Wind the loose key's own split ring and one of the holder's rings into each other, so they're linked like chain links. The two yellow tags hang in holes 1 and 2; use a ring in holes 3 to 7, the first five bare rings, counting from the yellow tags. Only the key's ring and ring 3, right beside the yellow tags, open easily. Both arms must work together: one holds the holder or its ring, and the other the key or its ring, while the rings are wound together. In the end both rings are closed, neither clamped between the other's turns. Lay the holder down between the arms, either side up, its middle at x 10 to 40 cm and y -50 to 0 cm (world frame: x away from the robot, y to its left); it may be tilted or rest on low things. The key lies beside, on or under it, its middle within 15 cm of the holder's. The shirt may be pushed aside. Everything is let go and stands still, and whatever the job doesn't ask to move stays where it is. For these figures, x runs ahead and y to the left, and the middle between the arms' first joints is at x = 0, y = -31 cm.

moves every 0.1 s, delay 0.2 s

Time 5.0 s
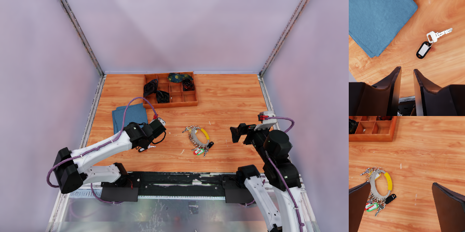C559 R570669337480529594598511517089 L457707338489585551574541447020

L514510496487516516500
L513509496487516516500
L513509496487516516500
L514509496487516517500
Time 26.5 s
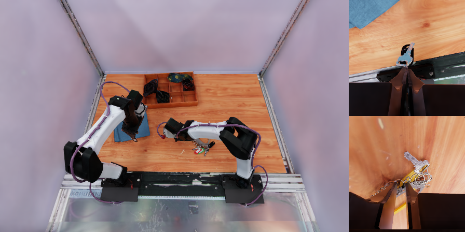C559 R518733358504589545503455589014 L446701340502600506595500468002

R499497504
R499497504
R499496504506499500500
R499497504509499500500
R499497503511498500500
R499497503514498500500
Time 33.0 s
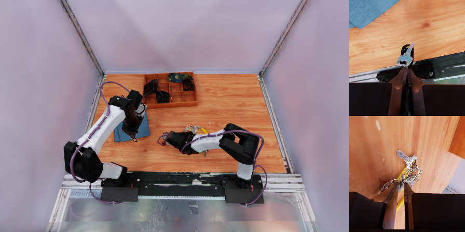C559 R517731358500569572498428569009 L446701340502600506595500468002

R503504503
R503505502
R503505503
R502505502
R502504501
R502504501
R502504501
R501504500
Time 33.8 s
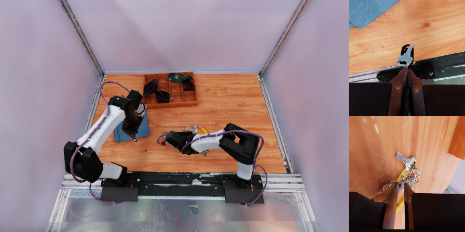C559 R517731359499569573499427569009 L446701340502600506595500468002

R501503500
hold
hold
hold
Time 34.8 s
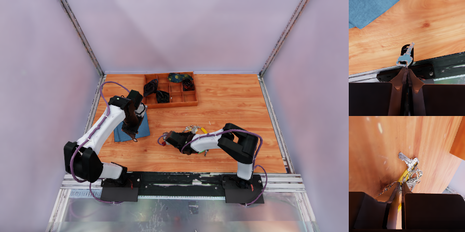C559 R517733359500569572497428569003 L446701340502600506595500468002

hold
hold
R499498501
R499498501
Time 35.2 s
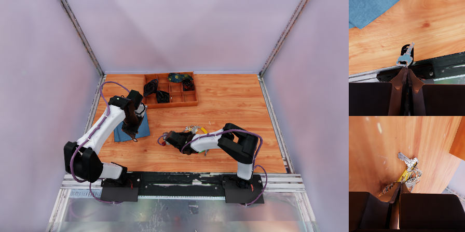C559 R517732359500569572497428569002 L446701340502600506595500468002

R499498501
hold
hold
hold
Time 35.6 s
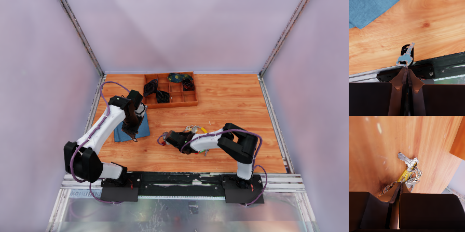C559 R517732359501570572497428570002 L446701340502600506595500468002

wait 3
R500495500
R500491500
R500489501493499500500
R500488501487499500500
R500487501481499500500
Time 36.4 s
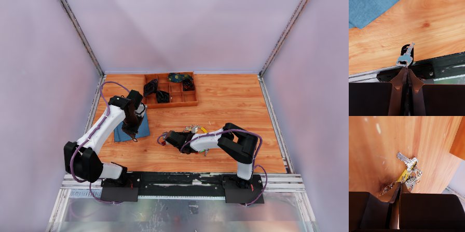C559 R517732359501570571497429570002 L446701340502600506595500468002

R501487498478499500500
R502489494476498500500
R503492490474497499500
R505494489473497498500
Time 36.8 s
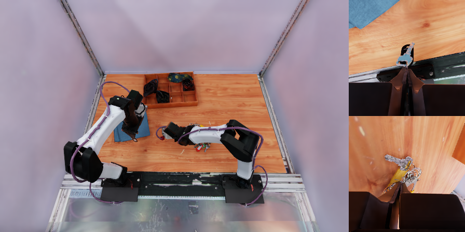C559 R516729362501580560499440580002 L446701340502600506595500468002

R505497488472496497500
R505500487472496496500
R506504485470495495500
R507506483469495495500
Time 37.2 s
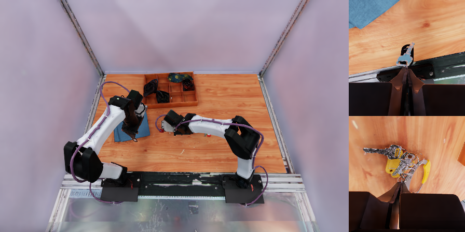C559 R515724364499590543502457590002 L446701340502600506595500468002

R508507481467495496500
R509510478466495496500
R509511476465495497500
R509512474464495496500
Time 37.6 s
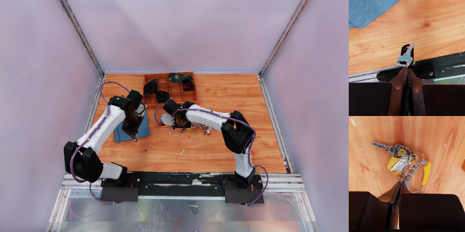C559 R514722367500597525500475597002 L446701340502600506595500468002

R509512472463496497500
R510512470463496497500
R511512469462496497499
R511511467468496497499
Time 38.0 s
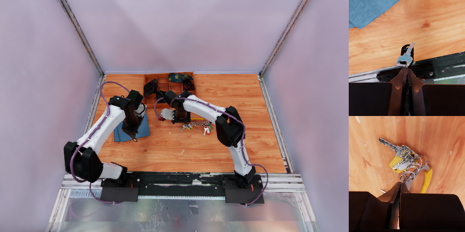C559 R514722369500600505499495600002 L446701340502600506595500468002

R510510468475497497499
R510509467480497497499
R507507470484498498499
R505507474486498498499
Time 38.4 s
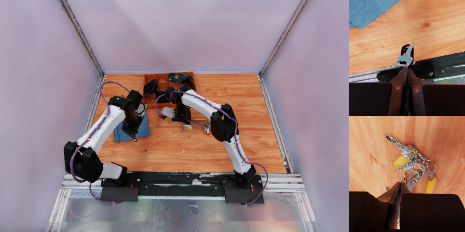C559 R515723368501599488498512599002 L446701340502600506595500468002

R504507477487498499499
R504507479488499499499
R503506484491499499499
R502504489494500499499
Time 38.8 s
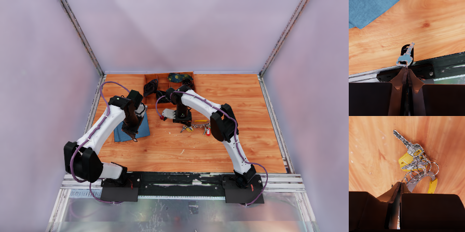C559 R516723364502598481497519598003 L446701340502600506595500468002

R502503493497500499499
R502503498
R501502501
R500500503
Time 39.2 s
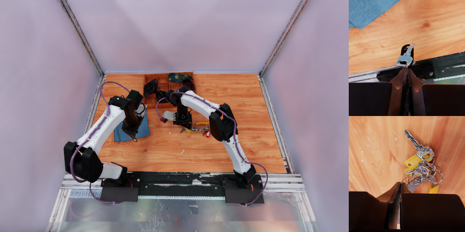C559 R517724361502596474497526596003 L446701340502600506595500468002

R499499504
R499499504
R500499504
R500499504
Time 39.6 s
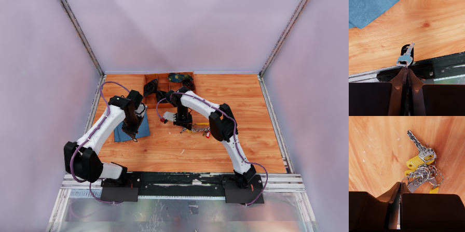C559 R517725360503596473497527596003 L446701340502600506595500468002

R500499504
R500499504
R500499504
R500499504
R500499504
R499499504
R499499503
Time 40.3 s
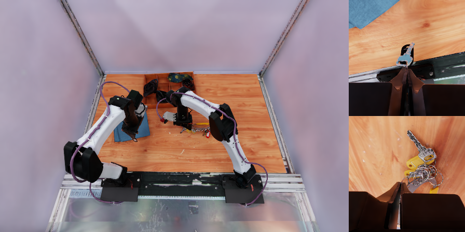C559 R517725360503596473497527596003 L446701340502600506595500468002

R499499503
R499499503
R498499503
R498499502
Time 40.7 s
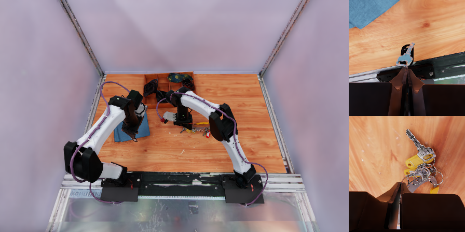C559 R517725360504596474497526596003 L446701340502600506595500468002

R498499502
R498499502
R498499501
R498499501
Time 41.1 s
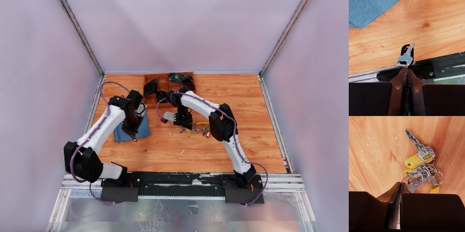C559 R517725361504597474497526596003 L446701340502600506595500468002

hold
hold
hold
hold
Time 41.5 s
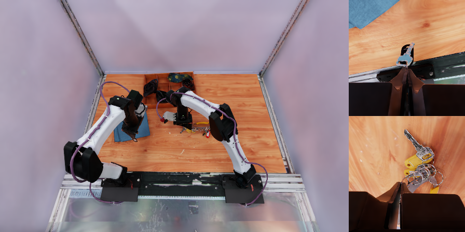C559 R517725361503597475497526597003 L446701340502600506595500468002

hold
hold
hold
hold
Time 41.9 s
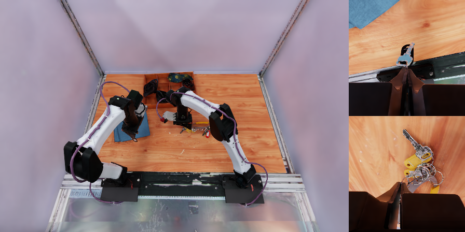C559 R517725361503597475497525597003 L446701340502600506595500468002

hold
hold
hold
hold
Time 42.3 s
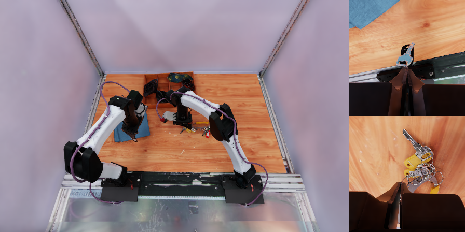C559 R517725361503597475497525597003 L446701340502600506595500468002

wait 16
R500501499506500500499
R500501499512501500499
R501502499519502500499
R500499500523501500498
